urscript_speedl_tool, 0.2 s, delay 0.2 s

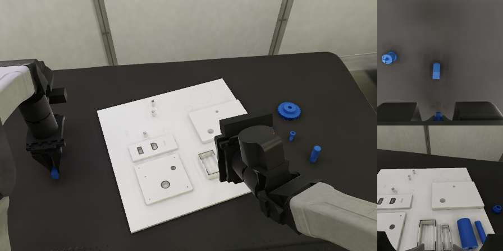R 86 626 454, -26 44 86, 96 0 29, 43. L -316 671 464, -1 100 -1, 98 1 17, 9. Camera 711, -1 75 66, 100 1 0

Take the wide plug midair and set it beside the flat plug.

speedl(in_tool([-0.036, 0.085, -0.003, 0.00, -0.18, 0.04]), a=5) # right
rq_move(108) # right
speedl(in_tool([0.002, -0.002, 0.034, -0.01, 0.01, 0.00]), a=5) # left
rq_move(255) # left
